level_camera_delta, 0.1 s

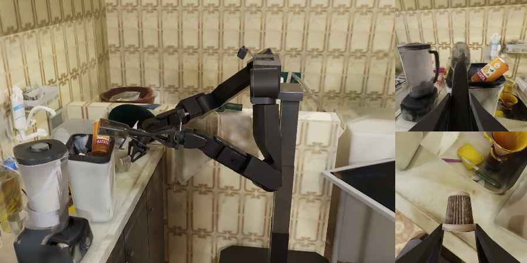R -306 774 1756, -51 82 -25, -47 -2 88, 41. L -158 535 1431, -99 -12 -4, -4 0 100, 25. Camera 880, 0 34 94, 100 0 0

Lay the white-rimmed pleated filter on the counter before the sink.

R500558490499507496459 L500502501500500500475
